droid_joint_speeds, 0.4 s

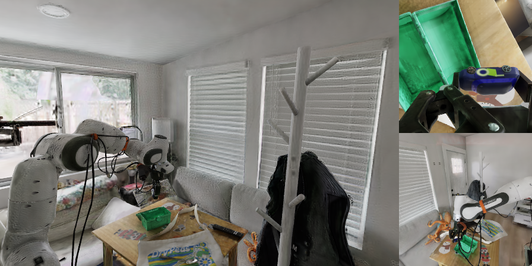R joints 6 7 13 -108 13 122 38, 574 239 125, 5 25 -97, 42 87 24, 68. Camera -49 -738 623, 70 71 -13, 71 -70 2

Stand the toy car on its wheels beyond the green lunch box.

[0.09, 0.24, -0.02, 0.30, -0.38, 0.08, -0.08, 0.69]
